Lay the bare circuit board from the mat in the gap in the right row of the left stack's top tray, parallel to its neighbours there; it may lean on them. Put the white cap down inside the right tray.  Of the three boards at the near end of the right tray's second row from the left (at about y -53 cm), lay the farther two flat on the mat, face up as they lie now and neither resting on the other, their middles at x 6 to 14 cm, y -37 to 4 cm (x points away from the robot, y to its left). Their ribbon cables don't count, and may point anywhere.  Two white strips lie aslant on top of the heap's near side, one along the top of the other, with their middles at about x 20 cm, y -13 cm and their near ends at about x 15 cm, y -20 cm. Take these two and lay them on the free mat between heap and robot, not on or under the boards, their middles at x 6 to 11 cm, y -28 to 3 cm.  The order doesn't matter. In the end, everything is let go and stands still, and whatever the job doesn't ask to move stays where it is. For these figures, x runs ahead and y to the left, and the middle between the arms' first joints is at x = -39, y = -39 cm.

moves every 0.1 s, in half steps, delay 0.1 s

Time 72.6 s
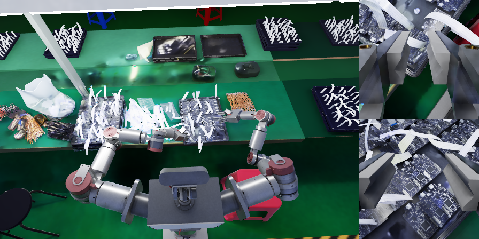C559 R558801438441568544560500580049e602777349 L507800401545581537564499423018e404733368

L496496500
hold
hold
hold
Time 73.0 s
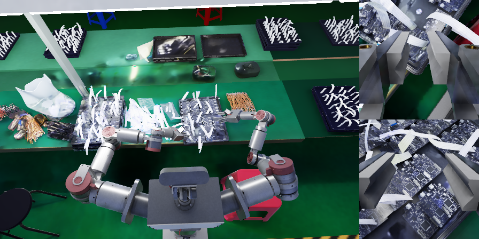C559 R558801438441568544560500580049e602777349 L506799401545581537564500423018e402733369

hold
hold
hold
hold
